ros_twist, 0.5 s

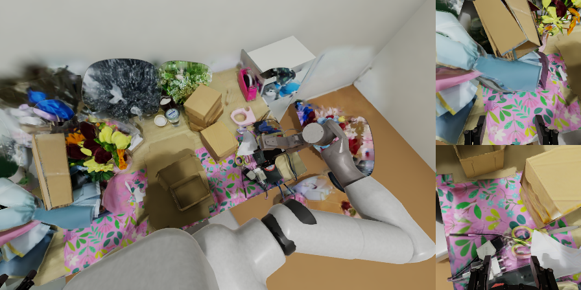R 217 -396 129, 29 52 -81, 90 -43 5, 57. L 261 426 255, 74 -35 -58, -40 -91 3, 70. Camera 73 -107 861, 36 -22 -91, -53 -85 0

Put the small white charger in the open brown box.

right_twist: {linear: {x: -0.061, y: 0.043, z: -0.085}, angular: {x: -0.26, y: 0.14, z: 0.71}}
right_gripper: {position: 0.056}
left_twist: {linear: {x: 0.000, y: 0.000, z: 0.000}, angular: {x: 0.00, y: 0.00, z: 0.00}}
left_gripper: {position: 0.070}
